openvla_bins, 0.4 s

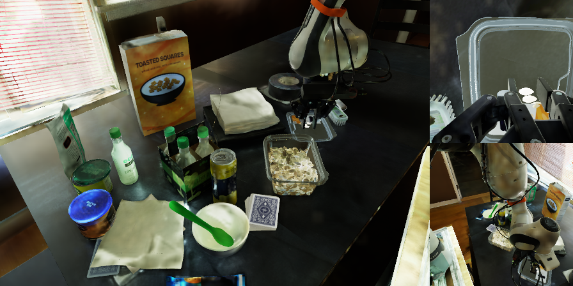R 300 -59 902, 5 80 60, -100 2 7, 29. Camera 533, -5 -80 -60

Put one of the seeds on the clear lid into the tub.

128 129 128 128 128 128 84
